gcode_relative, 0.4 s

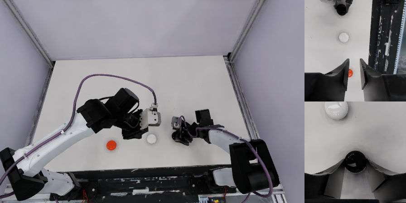R 235 -170 23, 21 74 -63, 97 -25 4, 49. L 177 5 231, 0 -61 -80, -100 -4 3, 23. Camera -83 -31 918, 50 -2 -86, -4 -100 0

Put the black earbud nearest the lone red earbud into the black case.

T1 G91 G1 X0.0 Y0.0 Z0.0 A-0.1 B-0.1 C0.1 S7.3
T2 G91 G1 X0.0 Y0.0 Z0.0 A0.0 B0.0 C0.0 S22.3
